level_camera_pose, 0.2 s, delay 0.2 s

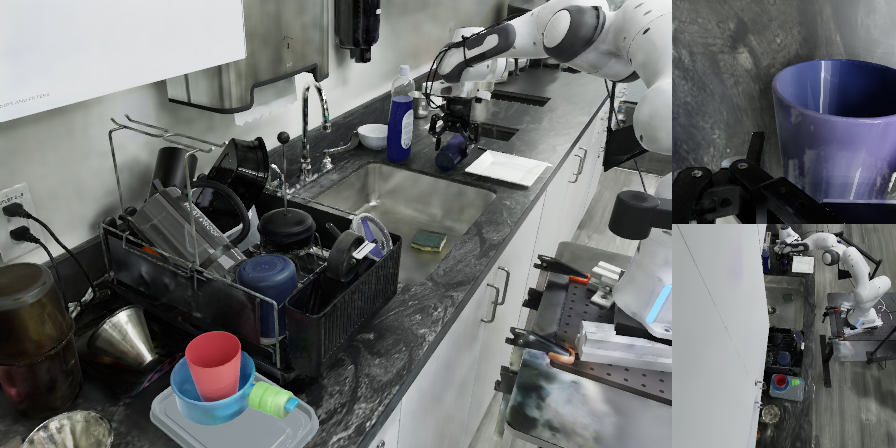R 339 594 1488, -5 100 -7, 85 1 -53, 79. Camera 776, 0 49 87, 100 -1 0
R585649622495600493585501447079

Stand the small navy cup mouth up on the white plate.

R585648621495600493585501447032
